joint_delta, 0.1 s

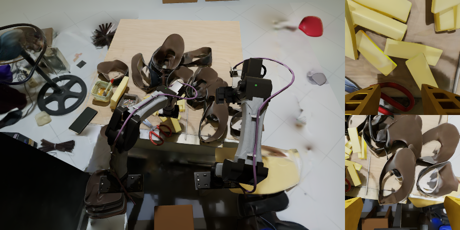R joints -13 77 97 -83 -6 -10, 276 -275 297, 46 1 -89, -2 -100 -2, 93. L joints -39 115 90 -59 -6 -29, 327 -10 69, 16 1 -99, -15 -99 -4, 43. Camera -145 -29 963, 47 0 -88, -4 -100 -2

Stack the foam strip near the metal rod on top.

L448466491498452305503
